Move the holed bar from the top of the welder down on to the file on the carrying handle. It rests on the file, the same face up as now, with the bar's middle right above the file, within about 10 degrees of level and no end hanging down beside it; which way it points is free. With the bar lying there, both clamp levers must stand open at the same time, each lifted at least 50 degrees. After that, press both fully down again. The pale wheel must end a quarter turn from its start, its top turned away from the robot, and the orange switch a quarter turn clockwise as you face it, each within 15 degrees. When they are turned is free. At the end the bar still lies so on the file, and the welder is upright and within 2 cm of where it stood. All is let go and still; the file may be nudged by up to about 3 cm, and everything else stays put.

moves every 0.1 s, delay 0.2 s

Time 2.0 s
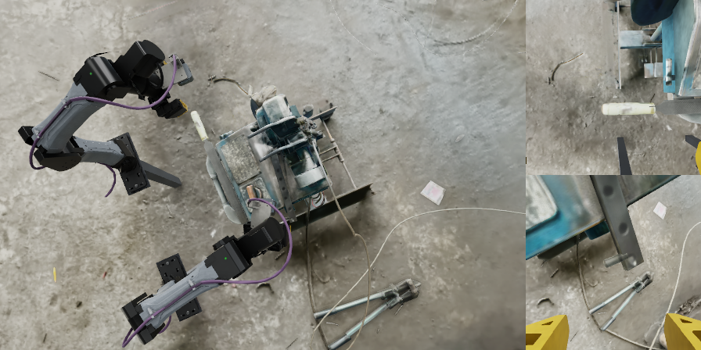C583 R515755244546585526589454494051 L446736334543588519541500409094

R507507514494488495500
R507506512495490495495
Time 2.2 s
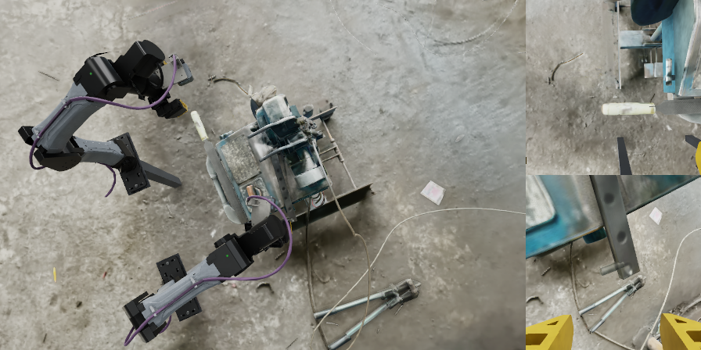C583 R516756246546584527587451504046 L446736334543588519541500409094

R506505511495491496495
R506505511495491496500
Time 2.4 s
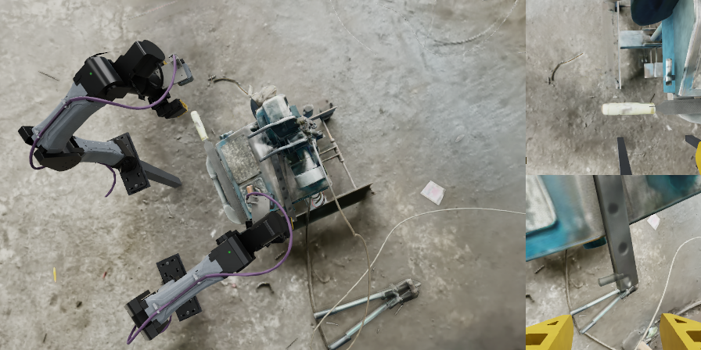C583 R517757248546584528586450508045 L446736334543588519541500409094

R506506512495491496500
R506504512496491496500
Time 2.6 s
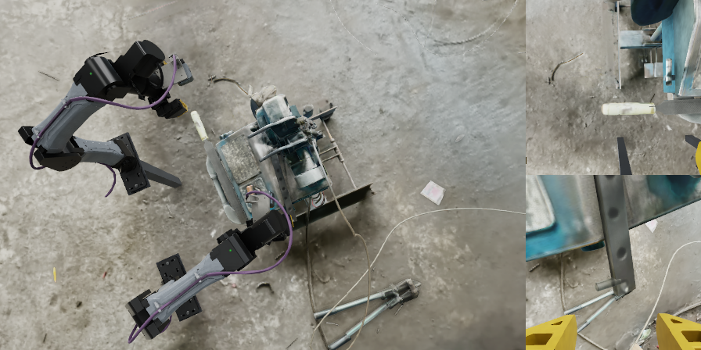C583 R517757249546584528585449512042 L446736334543588519541500409094

R506502511497492496500
R505501509498495496500
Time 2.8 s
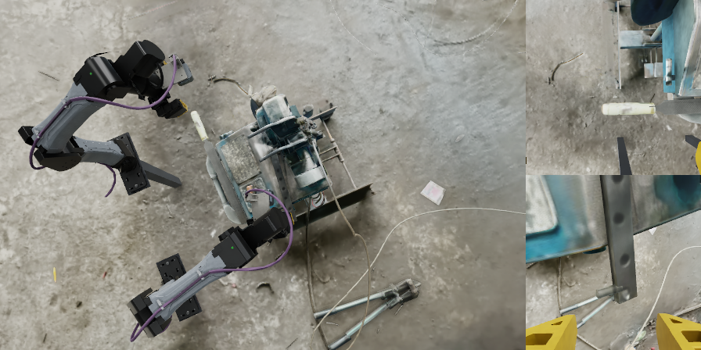C583 R518759250546584528584449517042 L446736334543588519541500409094

R504500507499497497500
R503499506499498498500
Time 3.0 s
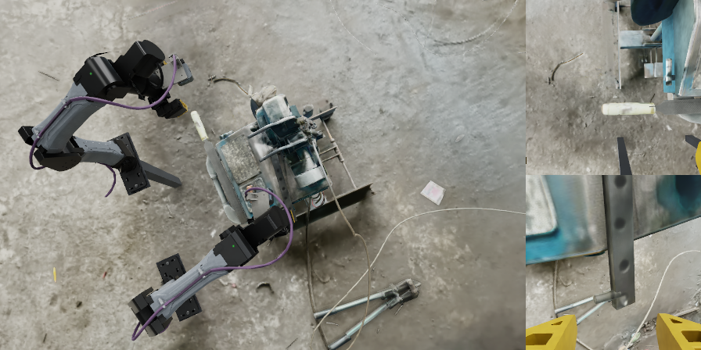C583 R518759251546584528583448521042 L446736334543588519541500409094

R503500505
R502500504
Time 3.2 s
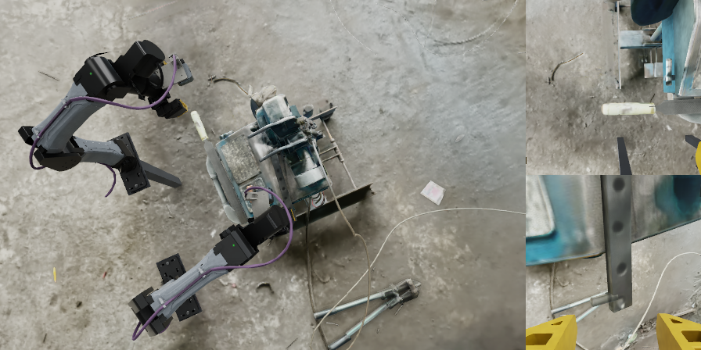C583 R518759251546584528582447521042 L446736334543588519541500409094

R502499504
R502498504
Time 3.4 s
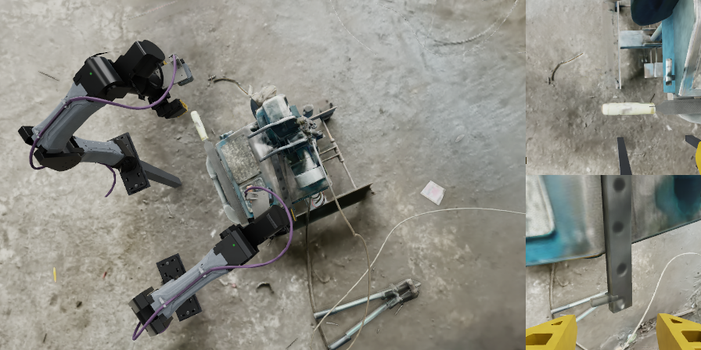C583 R518760251546584528582448522042 L446736334543588519541500409094

R502497503
R503496502
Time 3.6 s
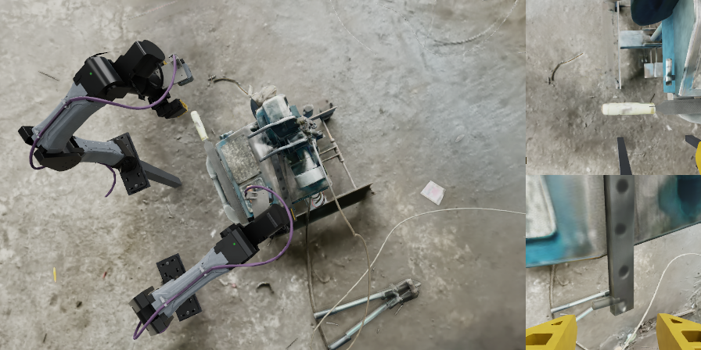C583 R518760252546584528582448523042 L446736334543588519541500409094

R503495501
R502496501
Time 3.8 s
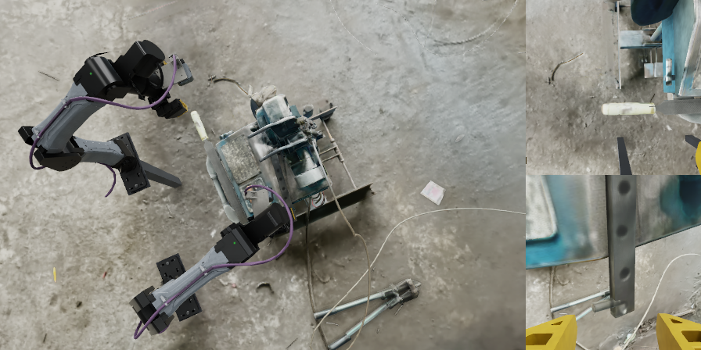C583 R518760252546584528582448523042 L446736334543588519541500409094

hold
hold
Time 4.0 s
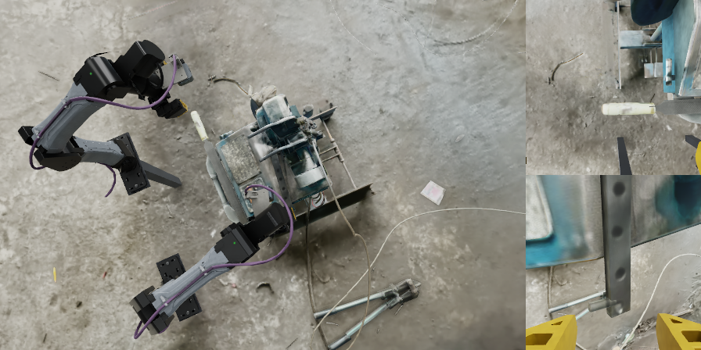C583 R519759252547584528582447523042 L446736334543588519541500409094

hold
R504508502
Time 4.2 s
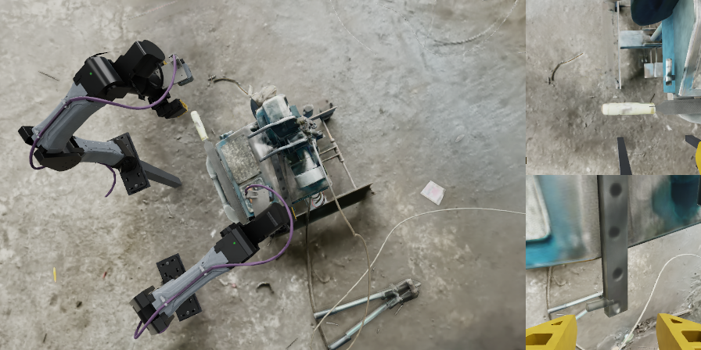C583 R519759252547584528581447523042 L446736334543588519541500409094

R509515505
R513525508
R515532509
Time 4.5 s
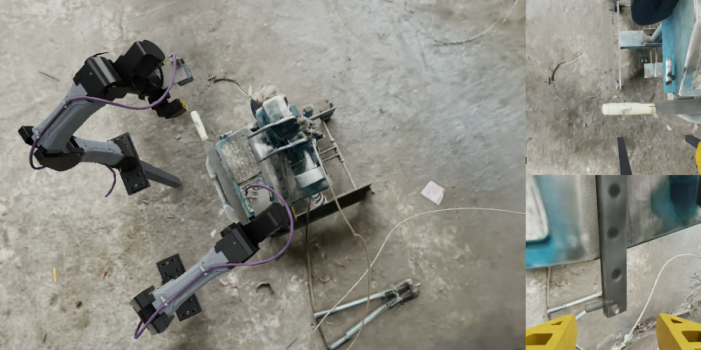C583 R520759253547583528581446523042 L446736334543588519541500409094

R514535507
R513535506499501501500
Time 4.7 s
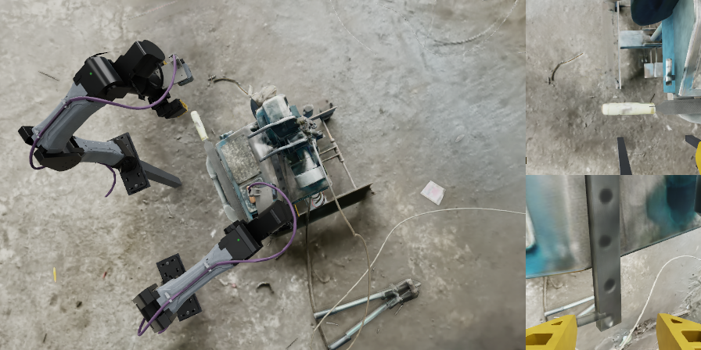C583 R522762255548583529581446523042 L446736334543588519541500409094

R509527503
R506519500
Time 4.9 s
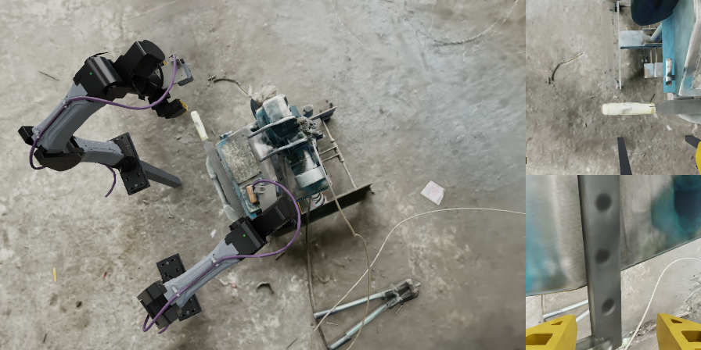C583 R524766256548583529581446523042 L446736334543588519541500409094

R502512497500501501492
R499511496499501501492
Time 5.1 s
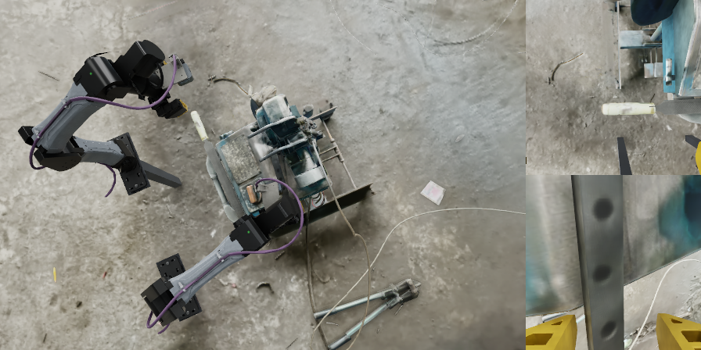C583 R526769258548583529581445523042 L446736334543588519541500409094

R498511496499501502495
R498510496
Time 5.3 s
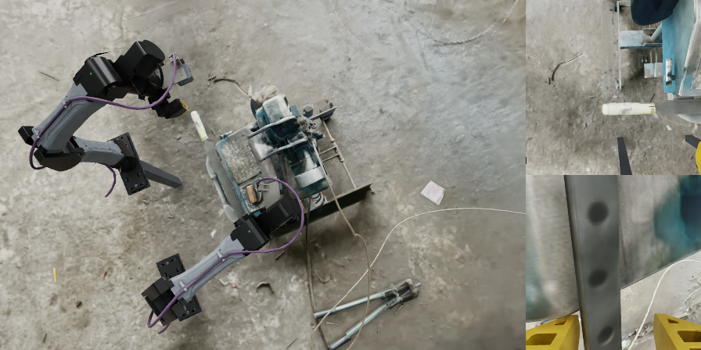C583 R527769258548583529580445523035 L446736334543588519541500409094

R499510495
R498509496
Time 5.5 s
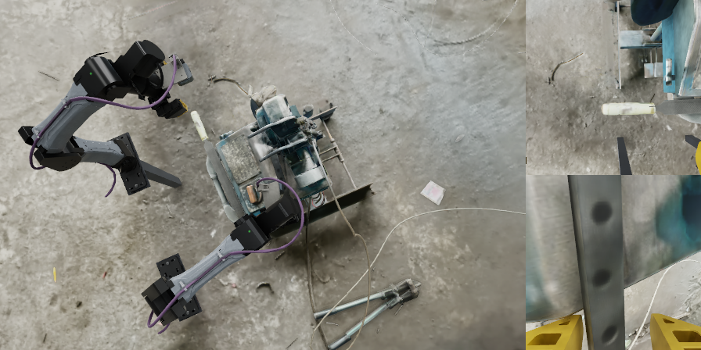C583 R527770258548582529580445523034 L446736334543588519541500409094

R497507497499500502465
R498505498500500502465
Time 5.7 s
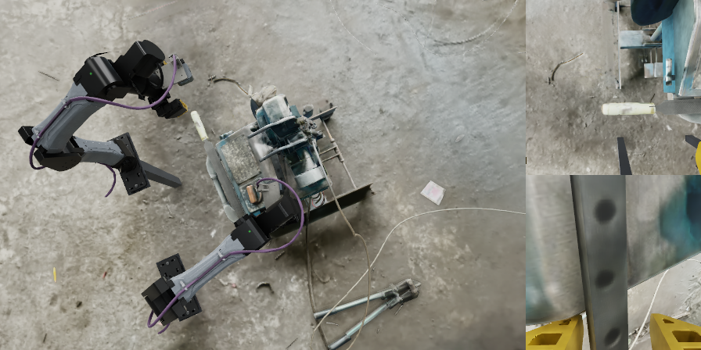C583 R527771258549583528580445523034 L446736334543588519541500409094

R499502499500500501479
R499502499500500501479
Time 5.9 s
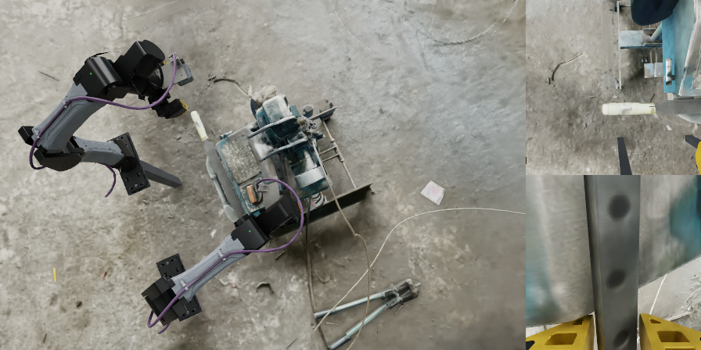C583 R526771257548583528581446523022 L446736334543588519541500409094

R499502499500501501479
R495497495
